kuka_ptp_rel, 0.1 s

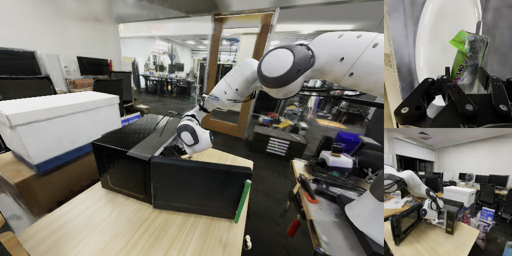R joints -22 77 20 -69 136 163 -79, 786 -74 81, 81 18 -56, 55 12 83, 52. Camera 360 421 561, 38 -84 -40, -89 -44 8

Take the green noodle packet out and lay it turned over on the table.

PTP_REL {A1 -0.81, A2 -1.91, A3 -0.43, A4 -3.72, A5 2.02, A6 -2.73, A7 -2.03}
GRIP(12.3)
